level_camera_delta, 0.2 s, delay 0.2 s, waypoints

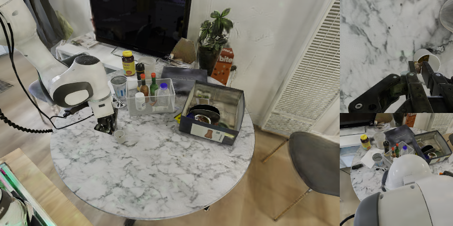R -241 634 532, 0 100 2, 37 -2 93, 16. Camera 735, 2 70 71, 100 -3 0

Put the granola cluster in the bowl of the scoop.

R521507517498501498501
